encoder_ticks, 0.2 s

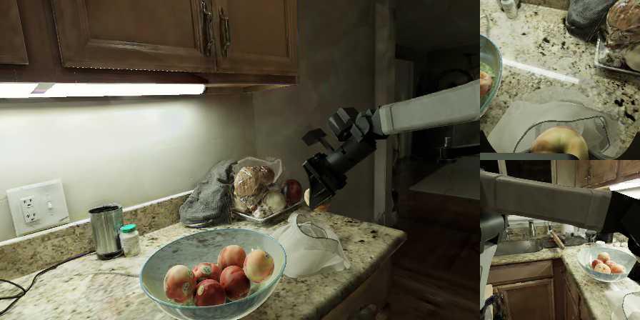R joints -35 112 102 -36 -26 -25, 447 -242 149, 76 1 -65, 1 -100 0, 55. Camera 232 428 388, 54 -82 -17, -84 -54 -8
1649,3326,3210,1634,1750,1762,55

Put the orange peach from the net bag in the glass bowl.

1677,3327,3210,1637,1775,1787,51
